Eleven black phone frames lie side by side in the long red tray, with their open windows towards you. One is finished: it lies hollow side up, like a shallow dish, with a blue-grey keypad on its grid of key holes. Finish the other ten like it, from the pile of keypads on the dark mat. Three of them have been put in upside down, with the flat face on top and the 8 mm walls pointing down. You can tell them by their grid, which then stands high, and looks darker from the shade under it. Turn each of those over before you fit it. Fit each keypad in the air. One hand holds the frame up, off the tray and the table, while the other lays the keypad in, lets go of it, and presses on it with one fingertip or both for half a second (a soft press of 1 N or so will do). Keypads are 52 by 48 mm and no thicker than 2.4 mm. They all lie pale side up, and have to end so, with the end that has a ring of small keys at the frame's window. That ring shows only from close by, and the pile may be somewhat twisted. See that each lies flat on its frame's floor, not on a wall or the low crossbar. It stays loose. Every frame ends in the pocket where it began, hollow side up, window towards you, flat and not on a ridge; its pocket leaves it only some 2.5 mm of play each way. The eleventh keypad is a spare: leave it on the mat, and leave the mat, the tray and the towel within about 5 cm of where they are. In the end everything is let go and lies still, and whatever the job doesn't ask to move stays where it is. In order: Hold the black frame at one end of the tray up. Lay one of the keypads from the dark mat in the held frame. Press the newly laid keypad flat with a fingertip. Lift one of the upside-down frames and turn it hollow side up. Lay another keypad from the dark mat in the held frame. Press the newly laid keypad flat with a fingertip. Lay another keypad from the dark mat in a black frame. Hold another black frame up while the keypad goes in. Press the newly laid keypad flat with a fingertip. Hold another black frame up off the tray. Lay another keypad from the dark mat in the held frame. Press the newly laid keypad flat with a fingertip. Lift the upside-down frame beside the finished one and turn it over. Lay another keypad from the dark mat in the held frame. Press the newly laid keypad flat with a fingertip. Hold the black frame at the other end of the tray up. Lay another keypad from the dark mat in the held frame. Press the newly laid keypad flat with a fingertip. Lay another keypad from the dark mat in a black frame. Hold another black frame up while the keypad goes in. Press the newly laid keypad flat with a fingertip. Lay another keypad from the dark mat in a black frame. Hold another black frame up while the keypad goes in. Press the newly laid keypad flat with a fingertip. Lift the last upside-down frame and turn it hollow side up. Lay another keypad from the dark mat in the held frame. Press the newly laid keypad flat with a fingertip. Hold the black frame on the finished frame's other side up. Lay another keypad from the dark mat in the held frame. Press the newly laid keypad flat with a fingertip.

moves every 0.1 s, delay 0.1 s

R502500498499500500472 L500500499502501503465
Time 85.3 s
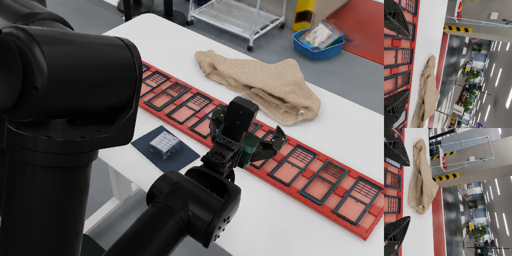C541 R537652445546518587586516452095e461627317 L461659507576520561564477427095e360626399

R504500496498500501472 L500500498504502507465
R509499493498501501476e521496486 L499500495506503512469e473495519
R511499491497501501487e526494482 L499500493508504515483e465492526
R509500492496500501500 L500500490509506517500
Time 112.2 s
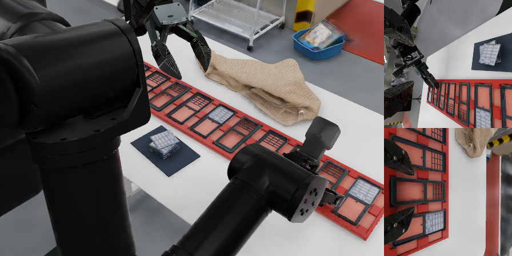C541 R570684417547570554576500435067e483629325 L502635449546557432574518565072e392566495

hold
hold
hold
R501500500500501500473
R500500500500501500473
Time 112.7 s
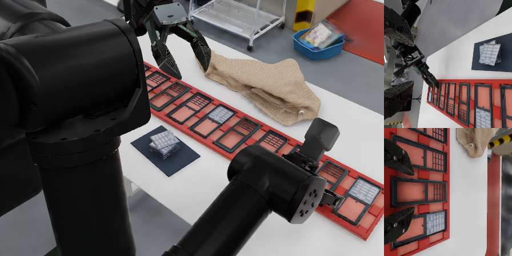C541 R570684417547570553575499434062e483628325 L502635449546557432574518565072e392566495

R500499500500500501479
R500498500500500500487
R501491500500500500487
R500485500500500500487e507497496
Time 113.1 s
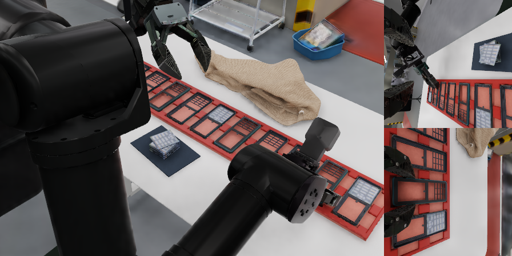C541 R569683417546571553576500435054e485628325 L502635449546557432574518565072e392566495

R498478502500497501490e513495494
R495475502499494502490
R488470506500489504490
R482468508500484505490
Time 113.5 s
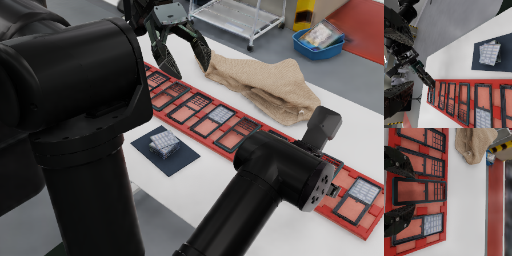C541 R565675419537574557581504442054e491625323 L502635449546557432574518565072e392566495

R481469507500482505490
R481472507501482505490
R480475507502482505490
R478477506503482506490e529474482
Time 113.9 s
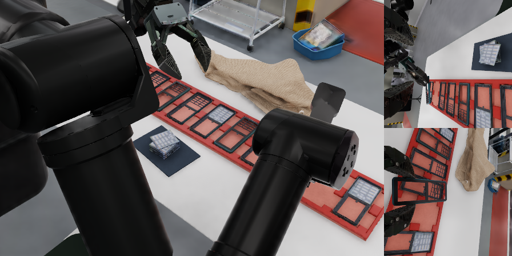C541 R555664421514575565593512466054e502618317 L502635449546557432574518565072e392566495

R478480507505482505490e526473481
R480483505505482504490
R476488504505482505490
R476488504506483505490
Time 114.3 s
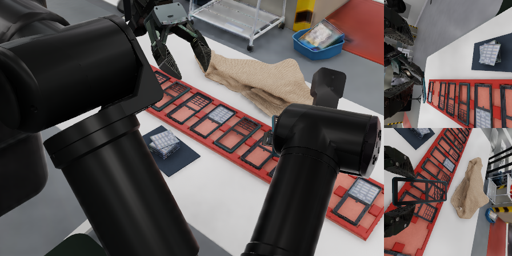C541 R546655425490569572597521494054e511609311 L502635449546557432574518565072e392566495

R476491504508484505490
R477492505509484505490
R477496504510484504490
R478496505511485504490
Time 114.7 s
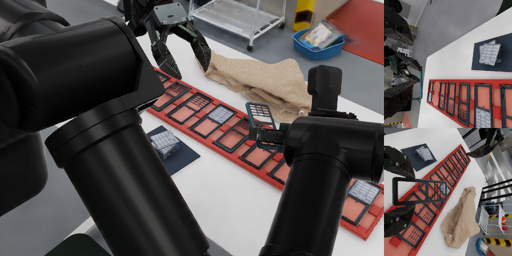C541 R535650428467557575594527521054e513605309 L502635449546557432574518565072e392566495

R477499504511486504490
R478499506513487504490
R477500507514488504490
R479501506513490504490
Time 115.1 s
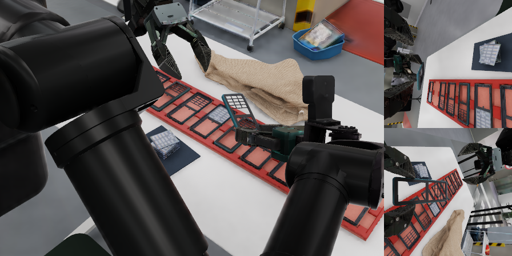C541 R525649429448540576586526545054e512608311 L502635449546557432574518565072e392566495

R487501505508494503490
R491501504507496502490
R490499505508495502490
R489501504507495502490
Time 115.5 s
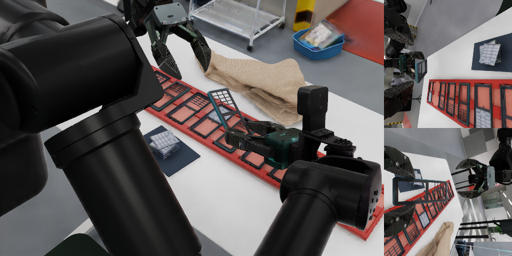C541 R520649431440528575580523555054e509612314 L502635449546557432574518565072e392566495

R492500504506497501490
R494500503505498501490
R494500503505497501490
R494500503505497501490
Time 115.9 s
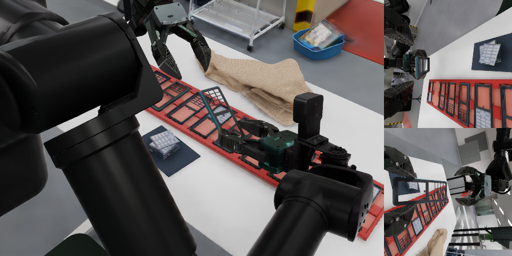C541 R517649431436521574577519561054e507615317 L502635449546557432574518565072e392566495

R493500504505498502490
R495500503504499501490
R498500502
hold
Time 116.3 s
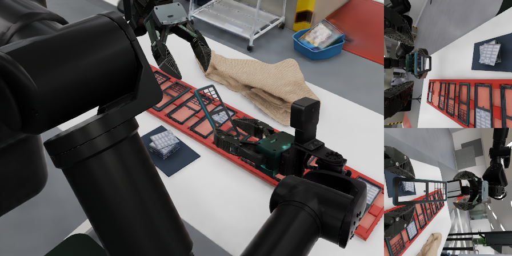C541 R515649432434516574575517563054e506617319 L502635449546557432574518565072e392566495

hold
hold
L503502496499500499500
L506504491
L508509486
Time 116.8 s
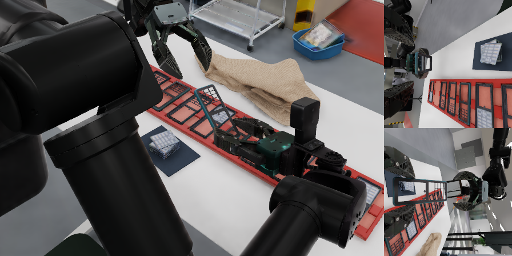C541 R515649432434516574575517563054e506617319 L504635448547556432574517565072e393567495

L509509485499501499500
L507508488
L505507491
L504506492
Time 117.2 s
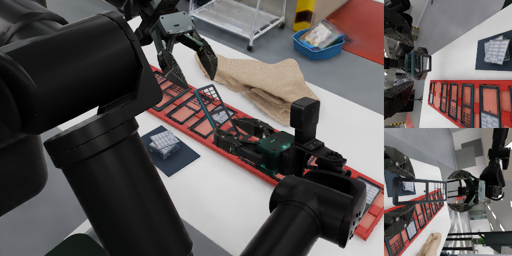C541 R515649432434516574575517563054e506617319 L506638444547555431575517565072e396569494

L504506493
L504506493
L504506493
L502504494
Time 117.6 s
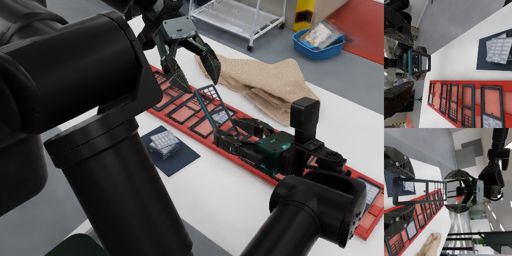C541 R515649432434516574575517563054e506617319 L508640442547555431575517564072e398570494

L500502497500500500468
L500502498500500500468
L499502498500500500474
L500502498500500500487
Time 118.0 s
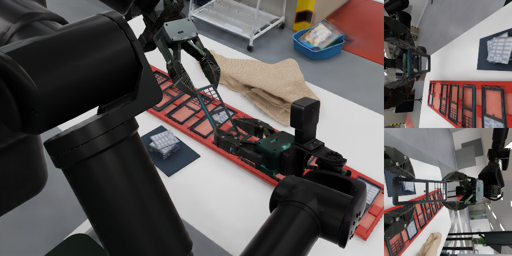C541 R515649432434516574576517563054e506617319 L508640441547555431575517564054e399570493

R500499500500500500529 L500502498500500500487
R500499500500500500529 L500502499500500500487
R500499500500500500524 L499501499499499501490
R501500500500500500511
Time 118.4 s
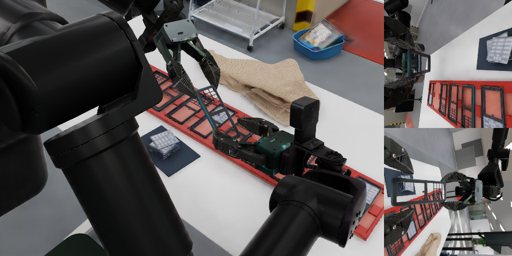C541 R515649432434516574575517563079e505617319 L508640441547555431574517565054e399571493

R501501500502503496500 L500500499493492510490
R500501500505506493500 L500500500487484520490
R498502498507509490500 L501498500481477528490
R498502498508511488500 L502496502478473532490
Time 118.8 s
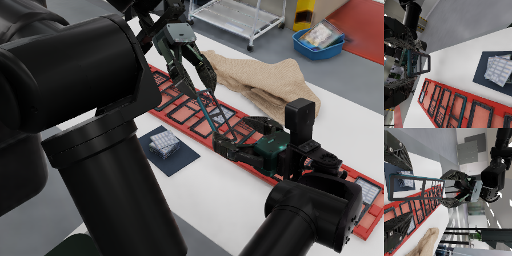C541 R515649433442517580582505558082e501618315 L508641440547555431551546573054e401570493

R498501498508511487500 L502496502478473533490
R498501498508511487500 L502497501478473533490
R498501498508511487500 L502498501477472533490e510513495
R498502498508510488500 L501500502476472534490e505515496
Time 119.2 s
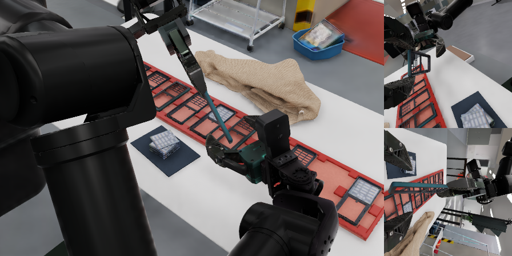C541 R515649433460516590589482542082e492619309 L508640440548557433490580560054e405571492

R498501498509510488500 L501500501477474531490
R499502499505507493500 L499501501486484520490
R499504498504507493500 L498503501485483522490
R501500499507510488500 L500500501480475530490
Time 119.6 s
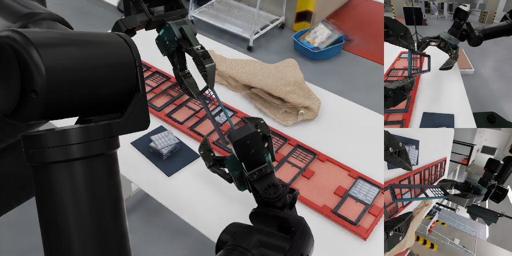C541 R515649433473511596589465529082e483621308 L509639440548556432446580528054e404575491

R498502499508511488500 L497501500477472535490
R499503498506508491500 L496500499482479527490e484503503
R500503498504505494500 L497499498487486518490e488504502
R501502499501503497500 L499497498492493508490
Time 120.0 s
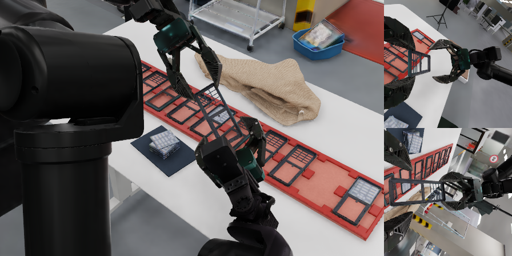C541 R515648433486505599586450515082e476622308 L509640441547557433417553487054e400575492

R500502499 L499498499498498502490
hold
L501498501
L501498501
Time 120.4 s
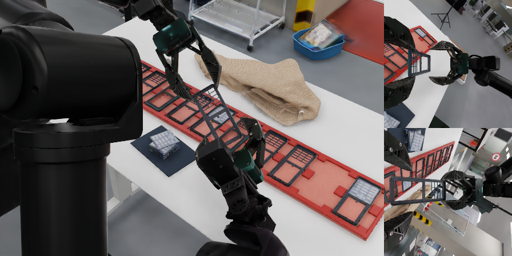C541 R515649433487505599586450514082e474622308 L509640440547557433416551485054e399575492

L501498501
L501498501
L501498501
hold
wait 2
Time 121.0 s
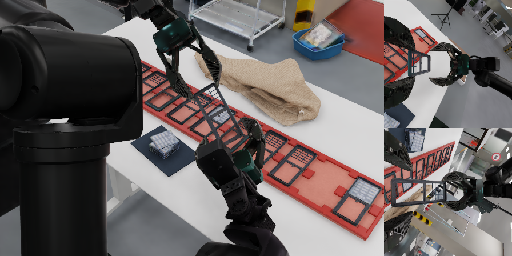C541 R515649432487505599586450514082e474622308 L509639441547557433416552484054e399575492

hold
R501500499500500499485
R502500498500499499485
R501500498499499499488
R502500499499500499495
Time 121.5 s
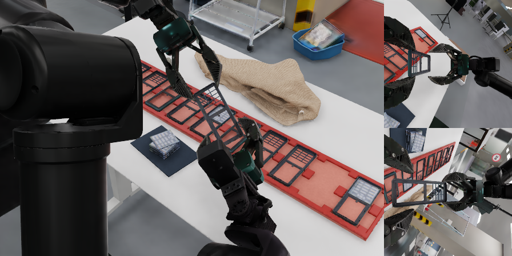C541 R515649432486506599585449515068e475622308 L509639441547557433416552484054e399575492

hold
hold
R500500500500500500472
R500500500500500500472
